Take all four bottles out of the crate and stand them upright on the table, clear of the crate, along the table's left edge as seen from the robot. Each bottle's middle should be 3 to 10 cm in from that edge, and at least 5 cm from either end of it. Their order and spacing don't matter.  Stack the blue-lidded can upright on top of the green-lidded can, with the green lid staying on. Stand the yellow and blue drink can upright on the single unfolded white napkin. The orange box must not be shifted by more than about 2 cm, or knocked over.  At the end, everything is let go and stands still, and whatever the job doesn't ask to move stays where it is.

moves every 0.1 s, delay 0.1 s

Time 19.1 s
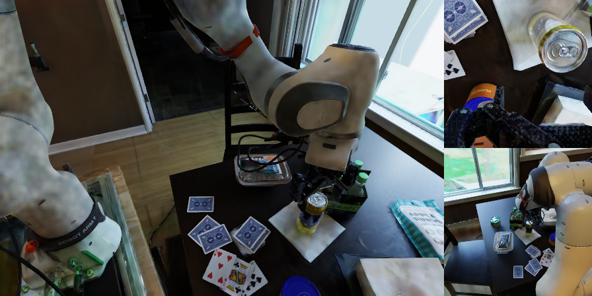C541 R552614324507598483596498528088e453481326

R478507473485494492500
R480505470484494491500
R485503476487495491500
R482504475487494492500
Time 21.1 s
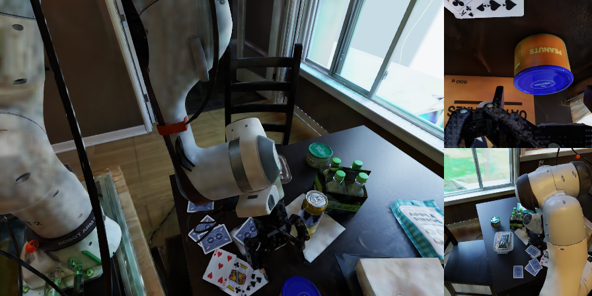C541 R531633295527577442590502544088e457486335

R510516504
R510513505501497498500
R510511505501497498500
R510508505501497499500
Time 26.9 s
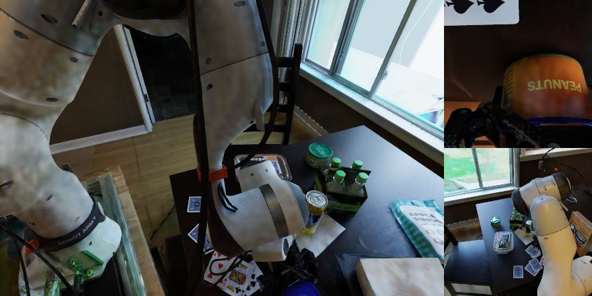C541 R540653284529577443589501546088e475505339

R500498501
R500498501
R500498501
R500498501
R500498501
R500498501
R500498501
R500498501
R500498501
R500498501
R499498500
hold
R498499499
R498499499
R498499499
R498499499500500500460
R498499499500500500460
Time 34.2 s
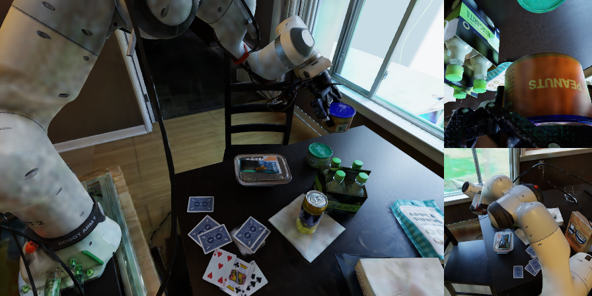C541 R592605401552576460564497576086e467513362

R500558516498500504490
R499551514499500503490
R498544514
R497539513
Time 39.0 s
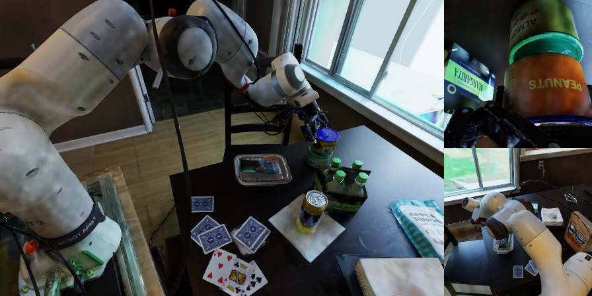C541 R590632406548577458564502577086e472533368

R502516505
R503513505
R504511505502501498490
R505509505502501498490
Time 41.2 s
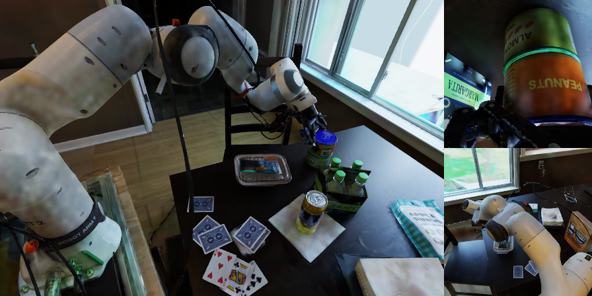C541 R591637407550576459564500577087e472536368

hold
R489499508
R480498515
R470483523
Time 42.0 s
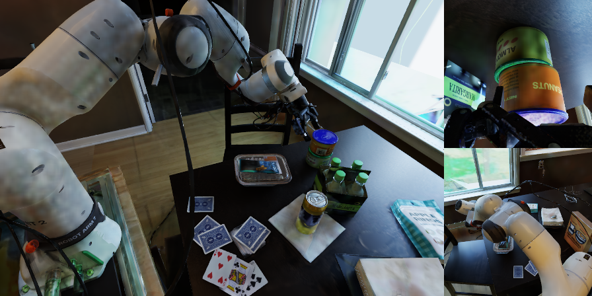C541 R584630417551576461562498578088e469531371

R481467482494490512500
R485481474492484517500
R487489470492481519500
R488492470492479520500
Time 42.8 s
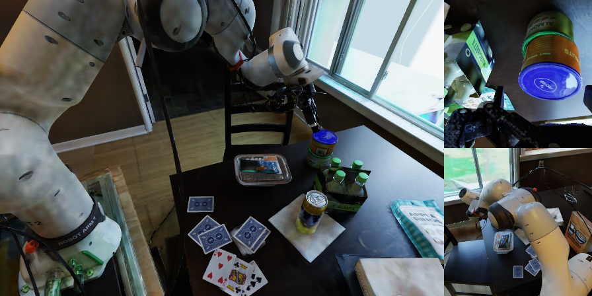C541 R582618408543583465533522592088e469516361

R487494476497477519500
R487494476497477518500
R487494476497476518500
R487494476498476517500
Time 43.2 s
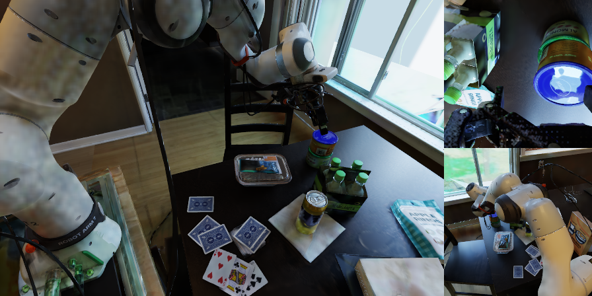C541 R582616402537588470506530595088e471511354

R487494477499476517500
R488494476499475517500
R488494476499475516500
R488494477500475515500
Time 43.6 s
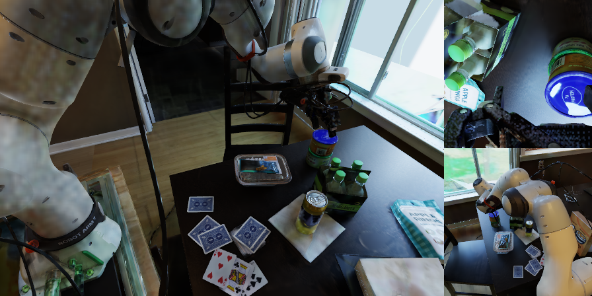C541 R582614395530592475478532592088e473507347

R488494477500475515500
R488494478501475515500
R489494478501475514500
R488494477501474514500
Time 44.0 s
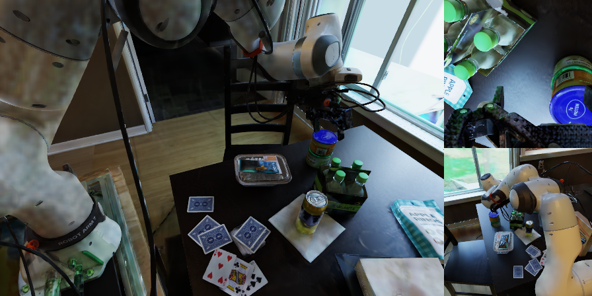C541 R583612389524595481452528583088e474505340

R488494477501474514500
R487494476502474514500
R487494476502474514500
R487493475502474513500e497490483
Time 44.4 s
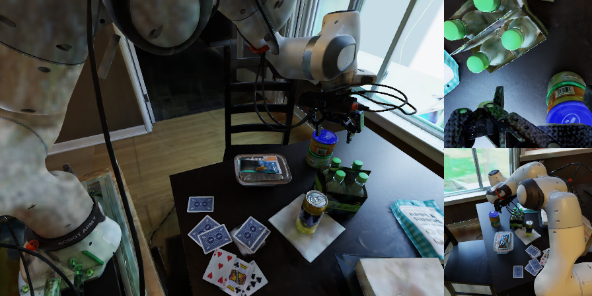C541 R583610383518598488429521567088e476504334

R487493475502474513500e497490483
R487494476503474512500
R487495478503475512500
R487496484503482509500
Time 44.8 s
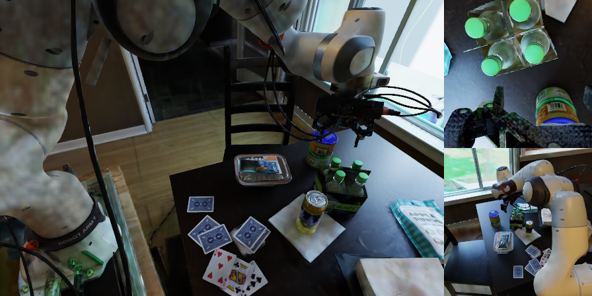C541 R583609376511599493412513546088e476503328

R488499487503481509500
R488500490504480509500
R489501493504484508500
R491504494503489507500
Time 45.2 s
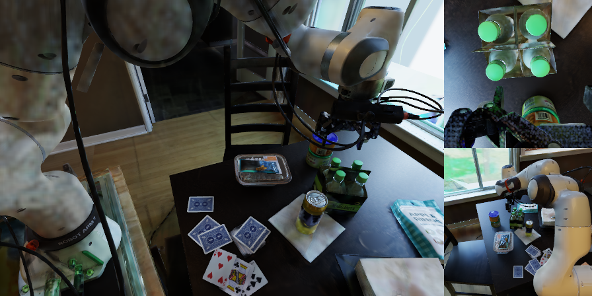C541 R583608371506600497404506527088e477503324

R492508496503493505500
R492511498502495505500
R492513499503496505500
R493514499503496505500
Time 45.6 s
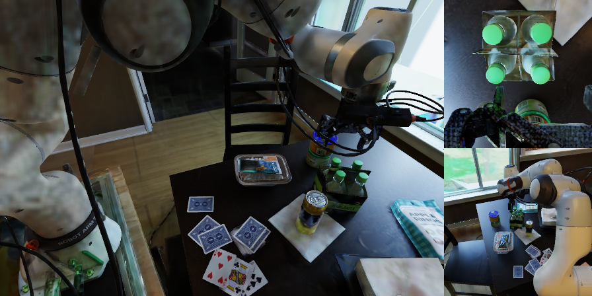C541 R582609369504600498402504519088e477503322

R494511499503498504500
R494508500503499504500
R495506502502500503500
R495504503502500503500
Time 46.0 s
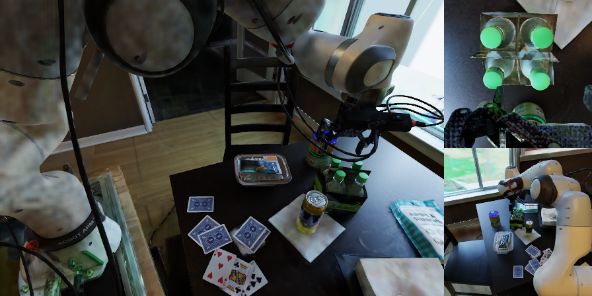C541 R582611368502600498401503517088e478504322

R495504503502500503500
R495504502502500503500
R496504501502500503500
R497503500
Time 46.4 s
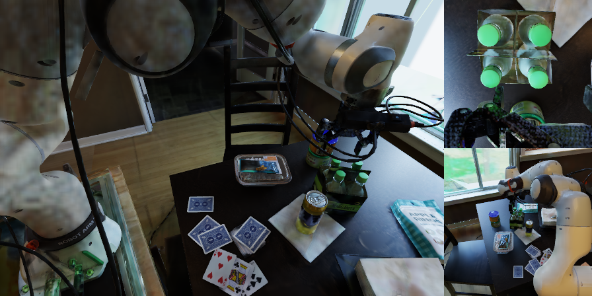C541 R581611369501600500401501517088e478504322

R499502499
hold
hold
hold
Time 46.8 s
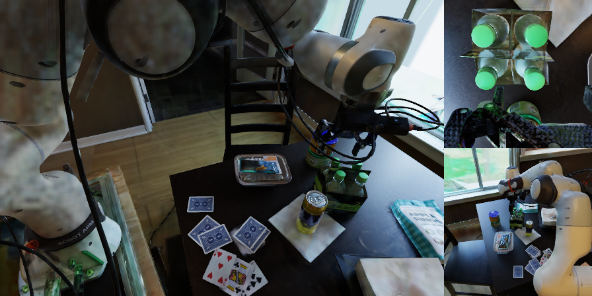C541 R580612369499600501401499517088e478504322

hold
hold
hold
hold
hold
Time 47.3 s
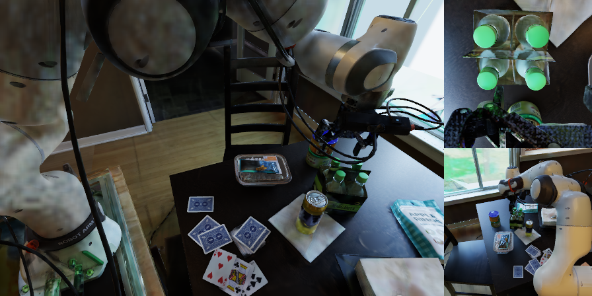C541 R581612369499600501401499517088e478504322

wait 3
R499499500499500499460
R499499500499500500460
R500505499500500500461
R501510498500500500471
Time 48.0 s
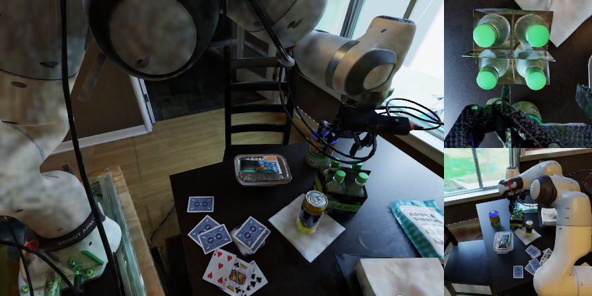C541 R580612369499600500401499517070e479504322

R502513498500500499481
R503515499500500499490
R504514500
R505513500
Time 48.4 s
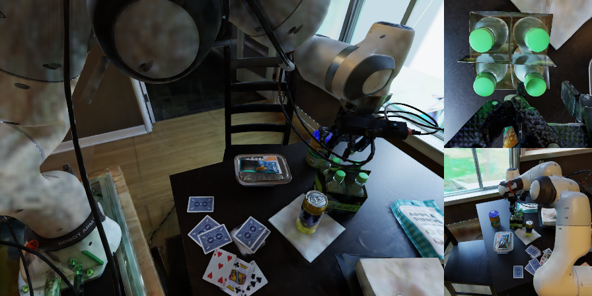C541 R580615368498600500401498517045e479505322

R506512500
R507511500
R507509500
R507507500
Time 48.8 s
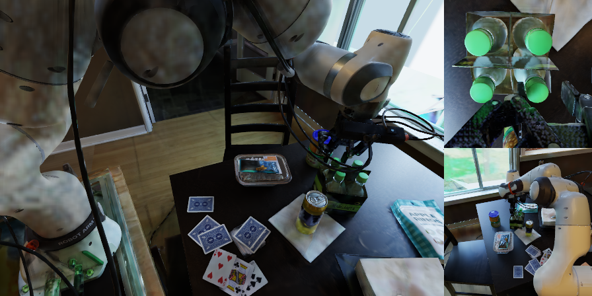C541 R580618368498600500402498517045e480507322

R507504500
R506503500
R506502500
R506502500
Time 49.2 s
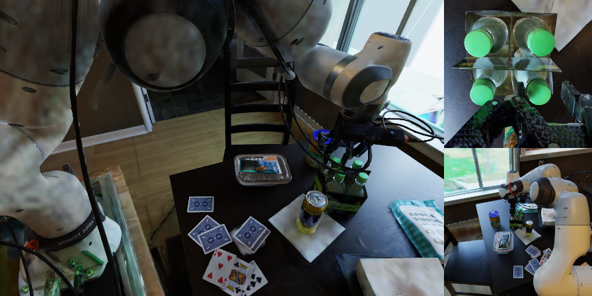C541 R580619368498600501402498518045e481508322

R504502499
R503502499
hold
hold
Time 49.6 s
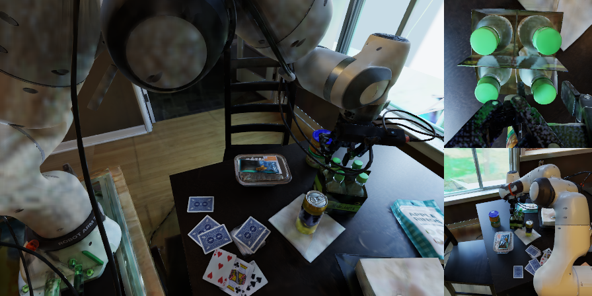C541 R582620368500600500401500517045e481508322

hold
hold
hold
R499499500500501500460
R499499500500501500460
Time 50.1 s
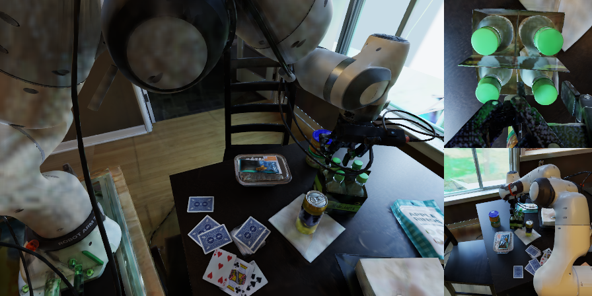C541 R582620368500600500401500516044e481508322

R499499500500501500460
R499498500500501500468
R499498500500500500475
R499498500500500500475
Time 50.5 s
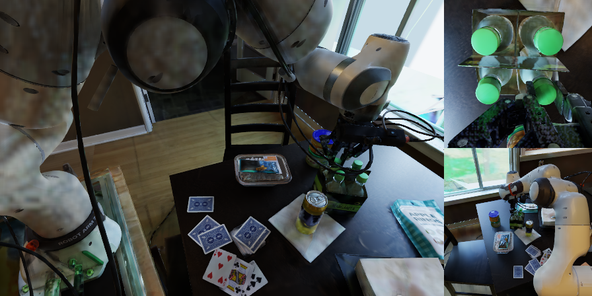C541 R582620368500600500401500517026e481508322

R496484501500500500475
R493470502
R493449502
R492432501
R491421499
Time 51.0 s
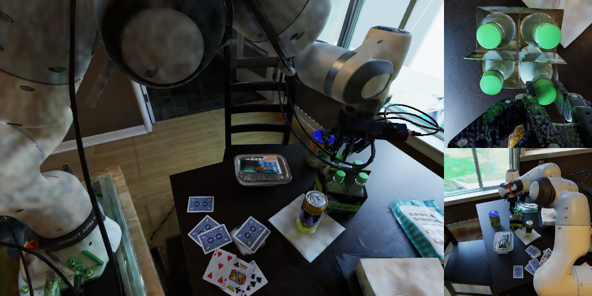C541 R582614369502600500401502516026e479506322

R490417499
R490418499
R491421499501500503490
R492429500502499503490
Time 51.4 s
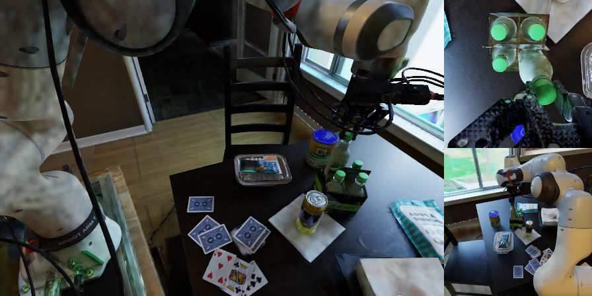C541 R582592369502600498402503518026e474498322

R492435501502498503490
R493456501503497503490
R493474502503497503490
R493488502503497503490
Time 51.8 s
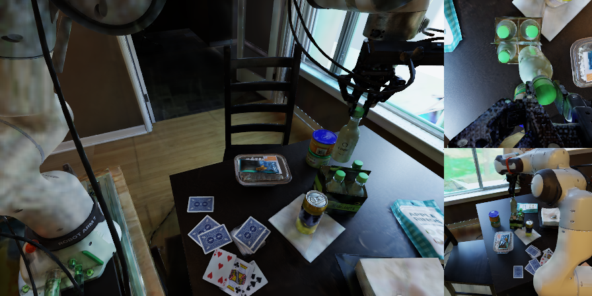C541 R582575368503600498402503519026e470494322

R493495502502497504490
R493496502502497504490
R494495503503497503490
R497495503503498502490
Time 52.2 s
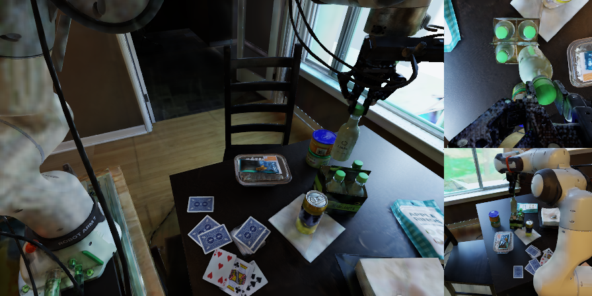C541 R581574368501600498402502518026e470494322

R498495502
R499497500
hold
hold
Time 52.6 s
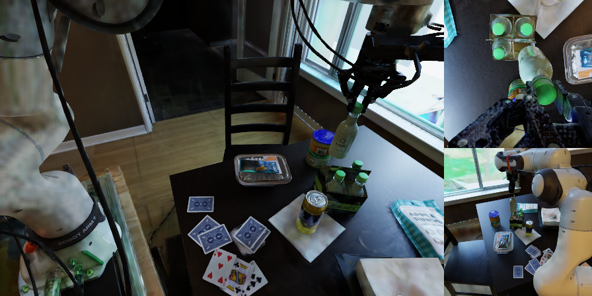C541 R580573369500600500401500517026e470494322

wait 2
R491500512
R483500525
R481501528
R475501533
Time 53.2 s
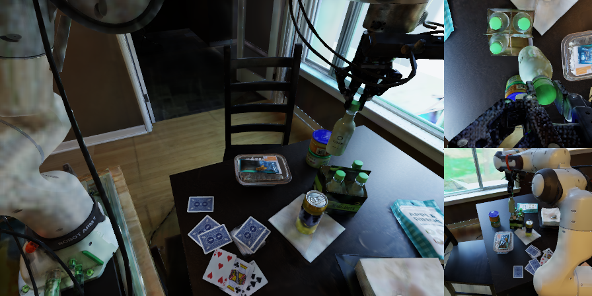C541 R579573373499600502401499515026e470494323

R472501534498502499490
R470500536498503499490
R476499527498503498490
R476499527498503498490
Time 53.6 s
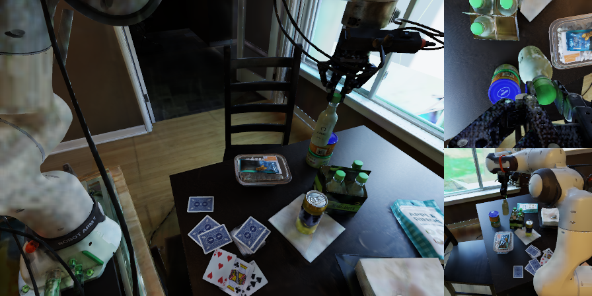C541 R572573384498600502401497514026e468493326

R476500528498503497490
R474501532499503497490
R478501526499503497490
R478506527499503497490
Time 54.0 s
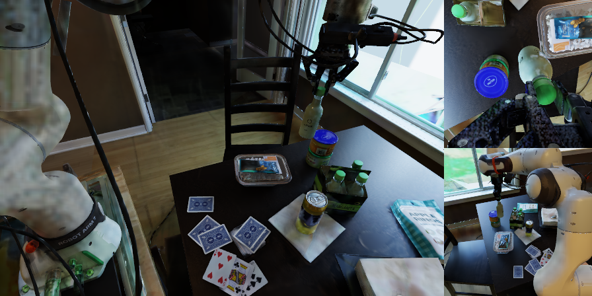C541 R565573394497600501401497515026e466491328

R478510528499503497490
R476515531499503497490
R481513524499502497490
R484521520499502497490
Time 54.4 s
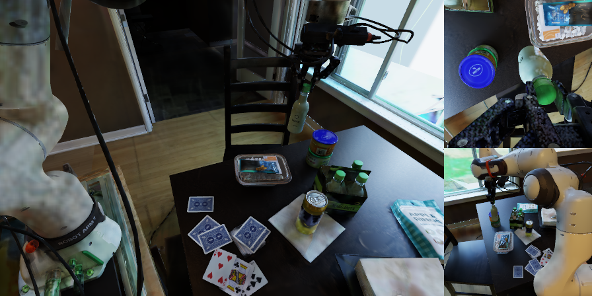C541 R558575403497600501401497515026e464491331

R487529516499503497490
R488538516499503497490
R492533512498502497490
R495539510498502496490
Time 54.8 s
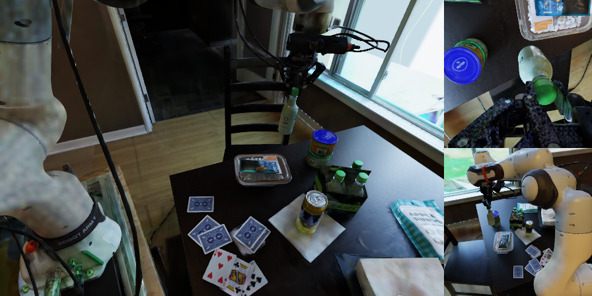C541 R552582409496600502401496515026e464491333

R499543509498502496490
R500548508498502496490
R501541506498502496490
R501543507499502496490
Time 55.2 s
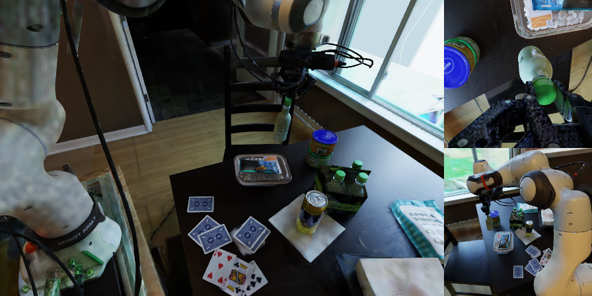C541 R550593412496600501401496515026e466493334

R501543507499502496490
R500543507498502496490
R500540506498501496490
R501535506498501496490
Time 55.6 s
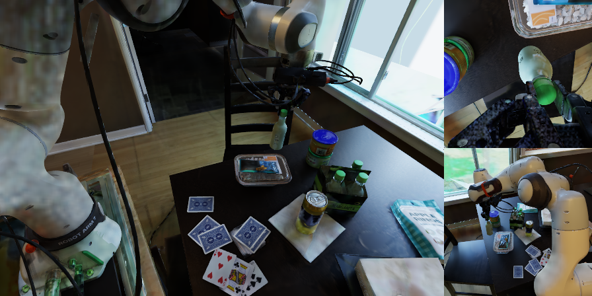C541 R549605414496600501401496516026e469497335

R502530505499501495490
R502525504499501495490
R502521503499501496490
R502518502498501496490
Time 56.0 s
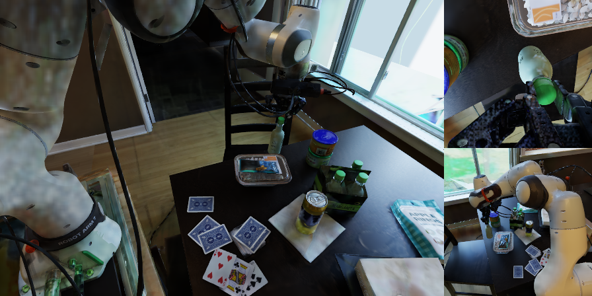C541 R548613415496600502401496516026e472500337

R502516502498501496490e499503510
R503515502498501496490
R502515503499501496490
R501514504499502496490
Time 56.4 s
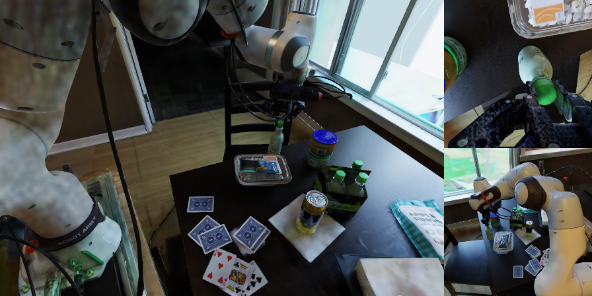C541 R548616415497600501401497515026e472501338

R502512503499502497490
R501510502499502497490
R502507501499501497490
R503506501499501497490
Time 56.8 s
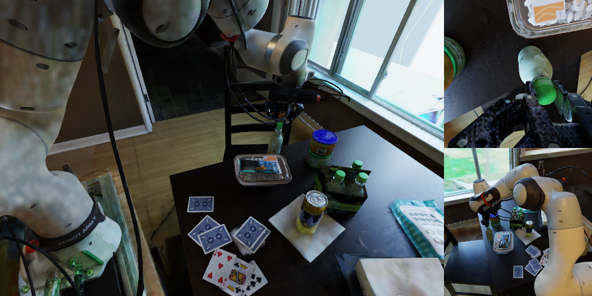C541 R548618415497600501401497516026e472502339

R503505502499501496490
R503505502499501496490
R502505501499501497490
R500504500
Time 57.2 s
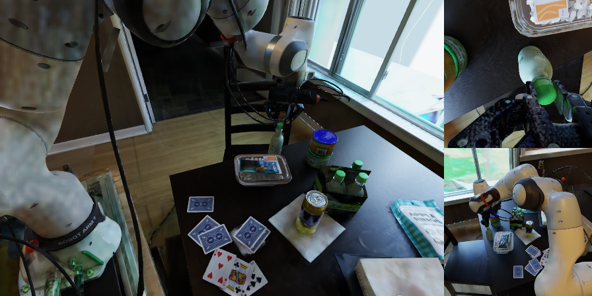C541 R548619416498600501401498516026e472502340

R500502499
hold
hold
hold
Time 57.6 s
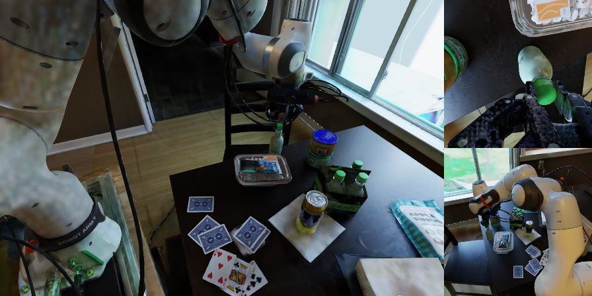C541 R548620416500600500401500517026e472502340

hold
hold
R499499500500500500520
R499499500500500500520
R499499500500500500520
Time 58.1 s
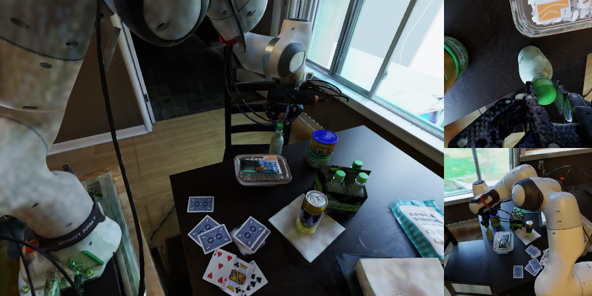C541 R549620416500600500401500517030e472502340

R499499499500500500512
R500481498
R501463497
R508460485
